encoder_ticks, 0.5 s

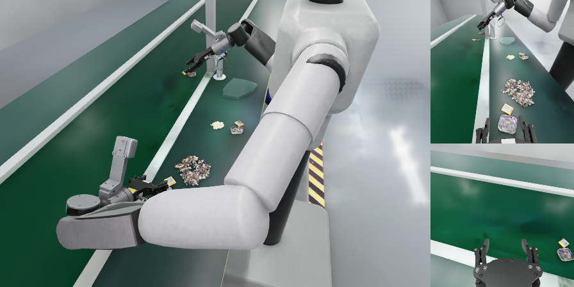R joints -6 14 25 -116 -13 51 50, 468 -327 140, 80 20 -57, 25 -97 1, 70. L joints -43 64 68 -65 -45 -25 -79, 369 261 71, -7 -84 -53, -100 8 1, 63. Camera 65 684 663, 20 -71 -67, -96 -27 0
1979,2208,2335,729,1905,2630,2613,70,1563,2772,2817,1303,1533,1765,1144,63

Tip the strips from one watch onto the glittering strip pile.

1979,2208,2335,729,1905,2630,2613,70,1301,2689,3248,1408,1404,1609,1144,63
